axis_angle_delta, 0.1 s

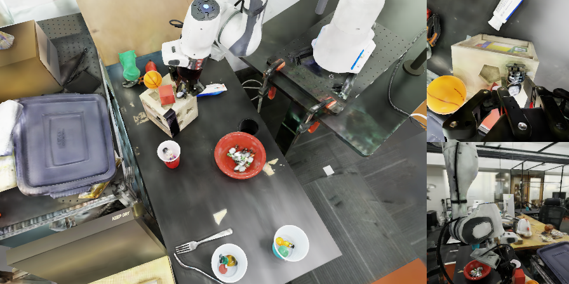R 437 -268 160, 17 -19 -97, -20 96 -22, 32. Camera 766 242 945, -31 -34 -89, -74 68 0

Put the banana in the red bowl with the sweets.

position: -0.2 0.1 0.2; rotation: -0.20 0.39 0.90 0.5; gripper: 3.2
